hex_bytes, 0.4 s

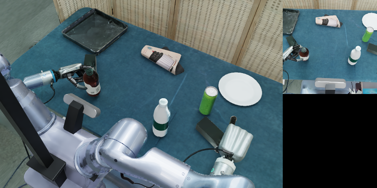R 290 839 458, -29 65 70, 49 -53 69, 98, tips -40 76 130, -44 161 132, -49 80 93, -60 80 76, -71 82 58. L -228 948 785, 86 17 -47, 50 -16 85, 63, tips 19 79 132, 36 133 152, 41 67 105, 50 71 82, 65 73 70. Camera 1060, 0 80 60, 100 0 0

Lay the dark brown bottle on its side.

8008008008008008000008008008008008008008008008008008008008008008007BE8CA9D6B21A9BB1898A800800800800800800800800800800800800800800800
